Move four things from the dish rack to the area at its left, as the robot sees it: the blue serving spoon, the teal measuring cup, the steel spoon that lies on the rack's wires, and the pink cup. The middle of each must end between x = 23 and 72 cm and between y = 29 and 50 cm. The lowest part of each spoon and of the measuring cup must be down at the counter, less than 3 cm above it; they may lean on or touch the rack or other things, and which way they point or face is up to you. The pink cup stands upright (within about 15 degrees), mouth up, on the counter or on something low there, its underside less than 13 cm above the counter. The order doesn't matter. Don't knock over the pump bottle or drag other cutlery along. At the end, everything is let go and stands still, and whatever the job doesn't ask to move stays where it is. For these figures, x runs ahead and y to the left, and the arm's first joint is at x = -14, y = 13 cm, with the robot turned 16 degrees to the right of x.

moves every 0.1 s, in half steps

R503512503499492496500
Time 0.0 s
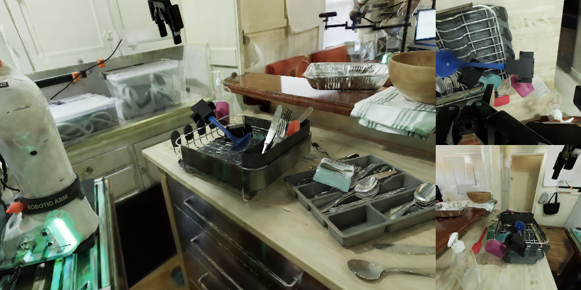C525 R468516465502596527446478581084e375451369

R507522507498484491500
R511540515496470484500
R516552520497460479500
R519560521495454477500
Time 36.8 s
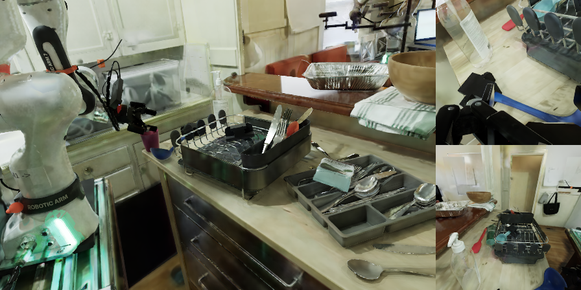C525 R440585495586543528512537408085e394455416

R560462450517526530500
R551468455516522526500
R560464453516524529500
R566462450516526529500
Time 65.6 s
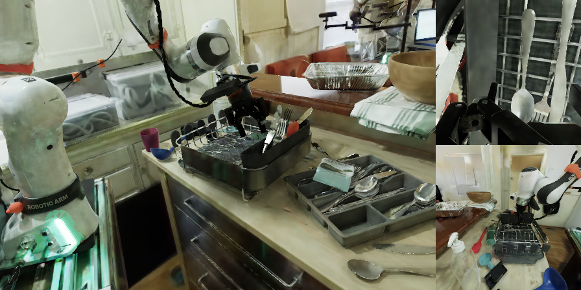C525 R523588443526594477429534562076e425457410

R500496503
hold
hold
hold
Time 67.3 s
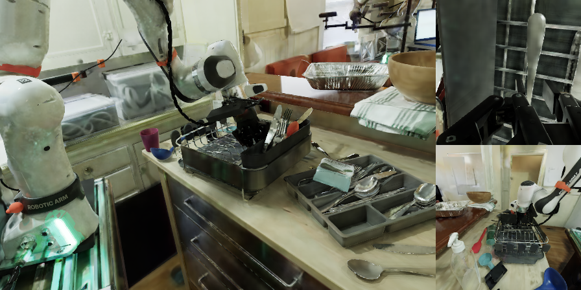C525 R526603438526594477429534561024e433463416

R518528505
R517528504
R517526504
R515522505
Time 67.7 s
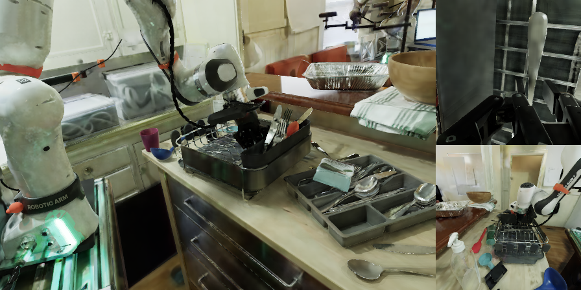C525 R526605438526594477429534561024e434464417

R514518506
R514516506
R512514508
R511512506
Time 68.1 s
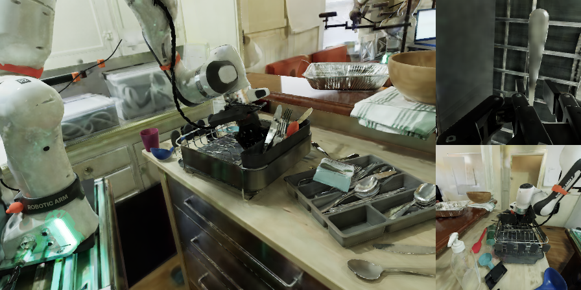C525 R527606438525594477429534562024e435465418

R508510503
R504506502
hold
hold
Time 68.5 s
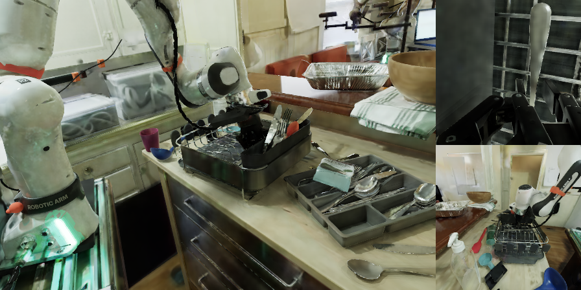C525 R528607439525594477429534562024e435466419

hold
hold
hold
R499498499500500500476
R499498499500500500476
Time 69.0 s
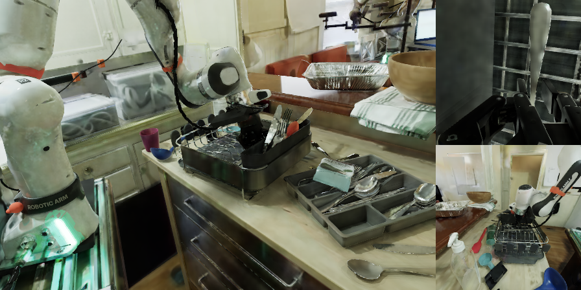C525 R528607439525594477429534562016e435466419

R500498500500500500480
R500498500500500500490
R500498500500500500492
R500498500500500500492
R497484503500500500492
R493470504
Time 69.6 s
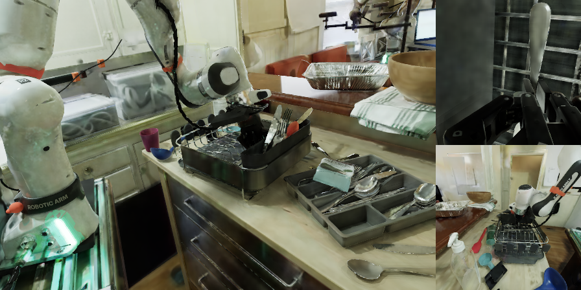C525 R529607439526594477429534562008e435466419

R485440511
R475412517
R461382522
R452362525
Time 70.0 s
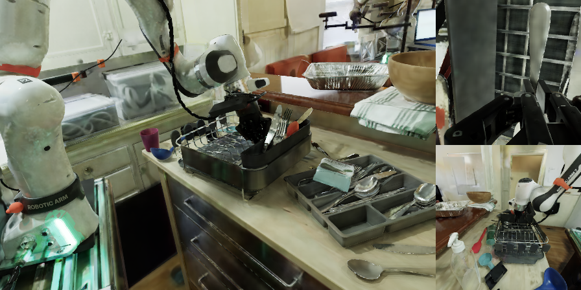C525 R528597443526594479429534562008e431462415

R457392512
R466430499
R475470485
R481494479
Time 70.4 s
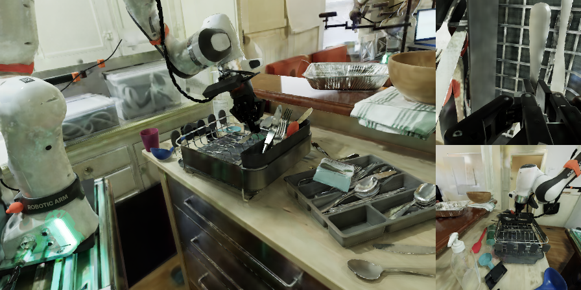C525 R525586446526595480429533562008e426457409

R484500480494502500492
R485498484494500500492
R489494488
R492492494
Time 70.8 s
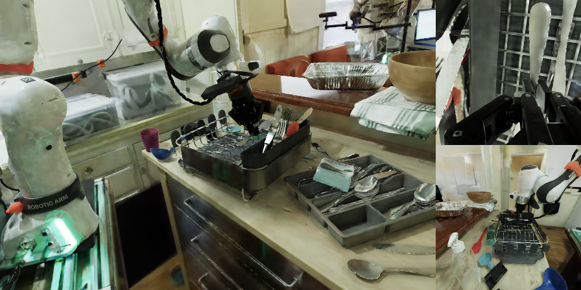C525 R523586444525594478428534561008e425456409

R493492498
R497494500
hold
hold
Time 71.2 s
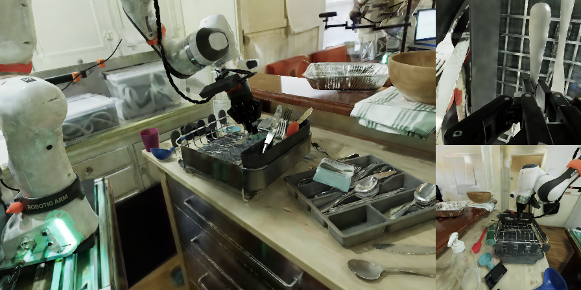C525 R523585444526594477429534561008e424456408

hold
hold
R482496519
R463492537501496501492
R441486554503494503492
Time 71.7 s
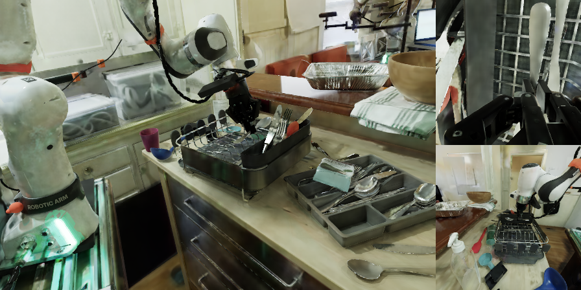C525 R520585446526594478428534561008e423455408

R429480565503492503492
R422478566504490504492
R422476566504490504492
R424476562503490506492
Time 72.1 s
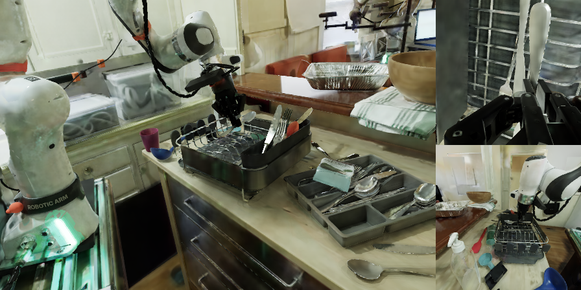C525 R510582457525595480425532557008e419453406

R425476561503492506492
R425478563503492506492
R424480565504492504492
R422480566505492506492
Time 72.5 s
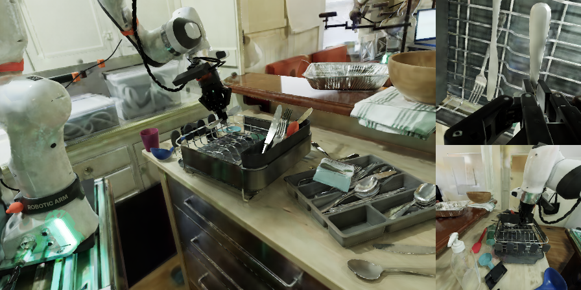C525 R499579466525595482421531554008e416452404

R422482566504492507492
R422482566504494507492
R422482566504494507492
R422486569505492509492
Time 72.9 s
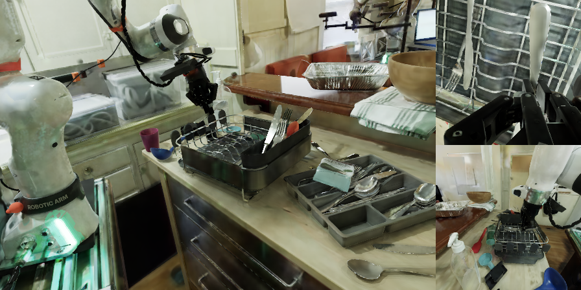C525 R488576475524596484418529550008e413451404

R422488572505492509492
R422490572505492509492
R425502572505492509492
R425512572504490510492
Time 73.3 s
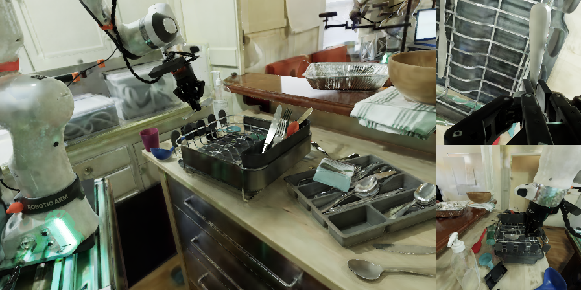C525 R476575485522597487415526546008e410451404

R426520570504490510492
R435542565504488510492
R442562561504488510492
R449578560504486510492
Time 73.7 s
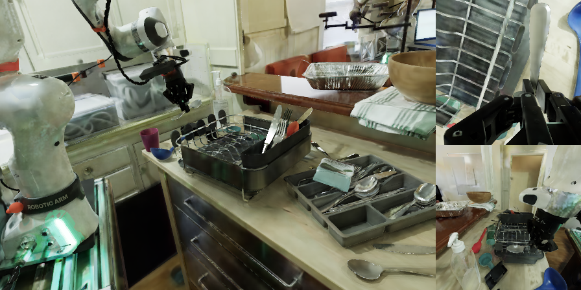C525 R465579491520597489412522541008e409452407

R464596549507486510492
R474608537507486510492
R483614526507486510492
R492616518507486510492
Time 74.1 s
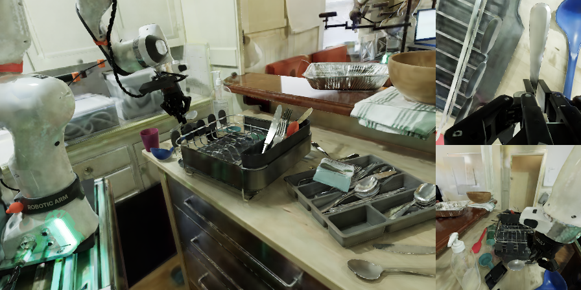C525 R461592494518598491409520537008e411455415

R497614514507486510492
R501608513507488507492
R502584511507492507492
R504574513505494506492
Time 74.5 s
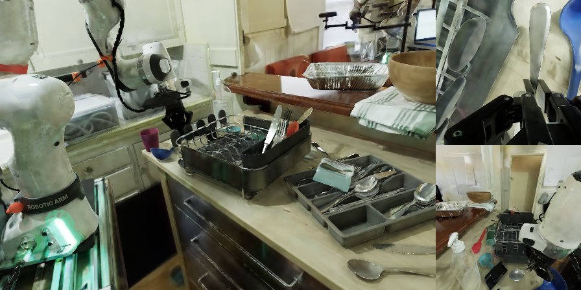C525 R460605494516598493407518533008e413459423

R505564514505494506492
R505560517505496506492
R505556517504496504492
R506550519504496504492
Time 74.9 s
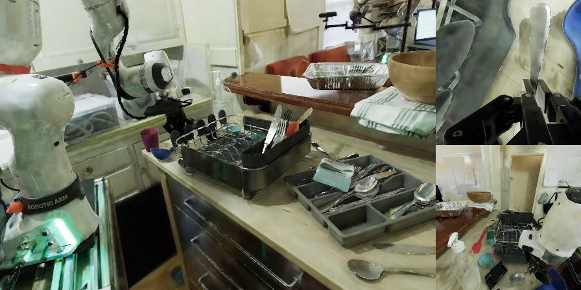C525 R459611493515599493407517533008e415462427

R508544520506496503492
R509540522506496503492
R508538520506498503492
R509536519506498503492
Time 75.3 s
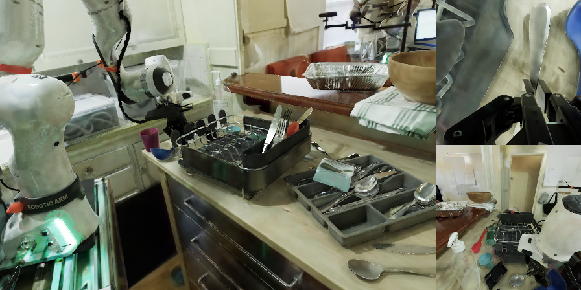C525 R459615493515599493407517532008e416464429

R509536519506498503492
R509530519506498503492
R509526519506498503492
R511520517506498503492
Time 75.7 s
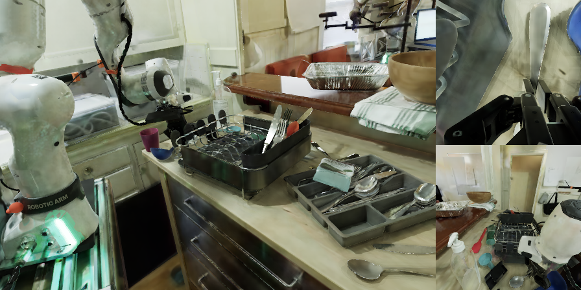C525 R459617493515599493407517532008e416465430

R511518517
R511518517
R509518519
R508516514
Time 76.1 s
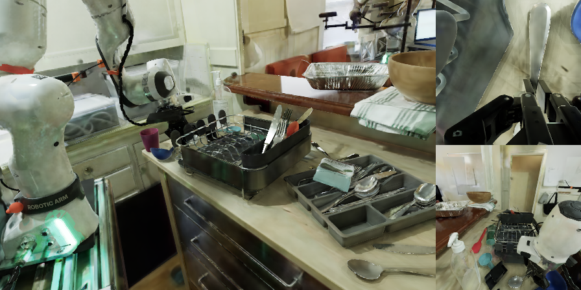C525 R460618494515599495407516532008e417466431

R505514512
R501508507
R498502504
hold
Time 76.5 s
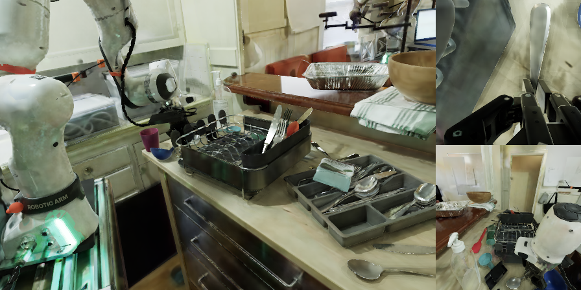C525 R461619496514599496406515531008e418467432

R496500498
R497500497
R497500497
R497500497499500501525
R497500497499500501525
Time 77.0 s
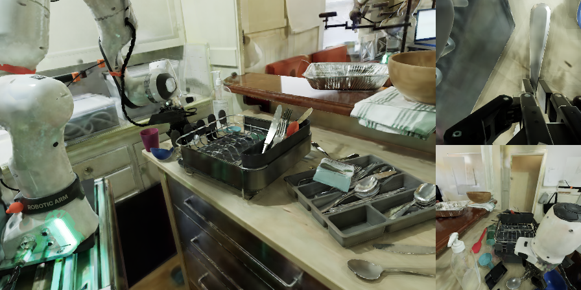C525 R461619496514599496406514531014e418467432

R497500497499500501523
R500498497499502499514
R502478496499502499505
R502458496
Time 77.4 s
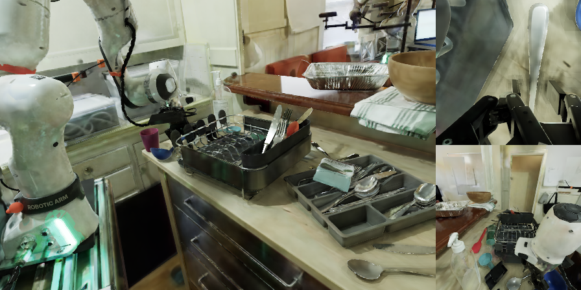C525 R460619496514599496406514531033e418467432

R499422496500504500500
R496388496499506501500
R487358495503512506500
R480342494504520510500
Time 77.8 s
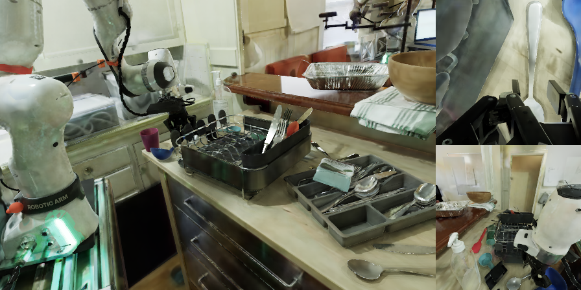C525 R460607498512599496407513535033e416462425

R473338492507526513500
R469340487505530514500
R467344484506534516500
R465346486506536516500
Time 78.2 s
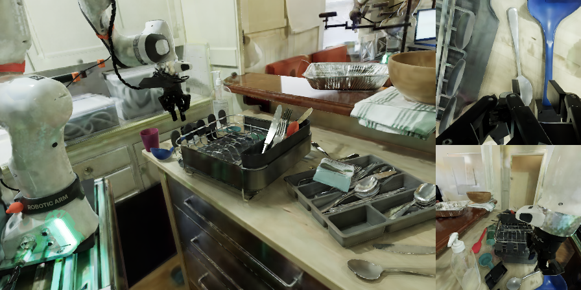C525 R457586499504600499412504548033e411454412

R474388486505528512500
R484430485501520507500
R491470484500512503500
R495492486499510501500
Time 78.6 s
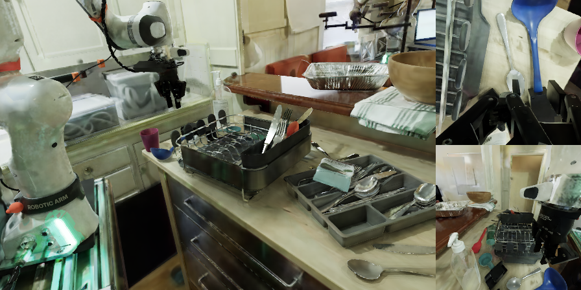C525 R455575499500600501416500554033e408451405

R496498487497508500500
R495496488497508500500
R496494490497506500500
R499494493
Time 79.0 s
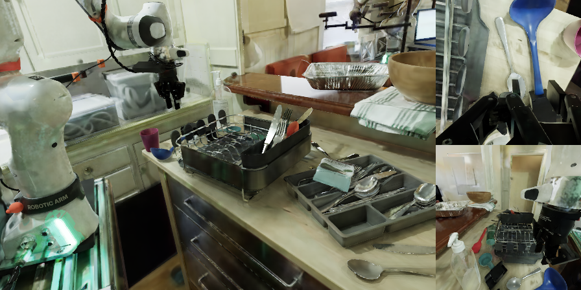C525 R454575498500600500418500557033e408451405

R500492494
R502492496
R502494496
R502498496
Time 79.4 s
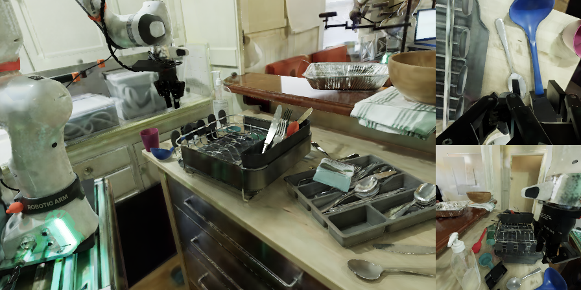C525 R454574498499600500418500557033e408450404

hold
hold
hold
hold
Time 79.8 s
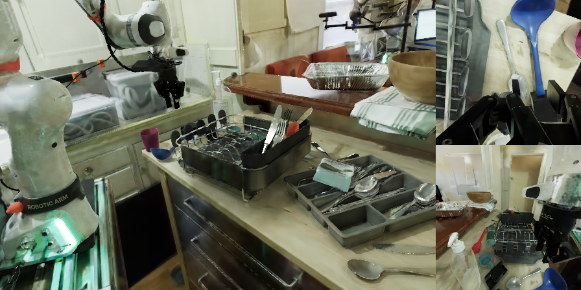C525 R454574497500600500418500557033e408450404

hold
hold
hold
hold
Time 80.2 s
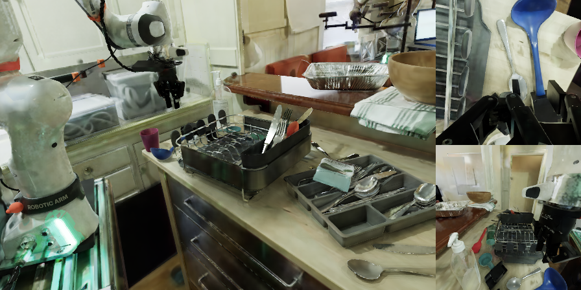C525 R454574497500600499418500557033e408450404

hold
hold
hold
hold
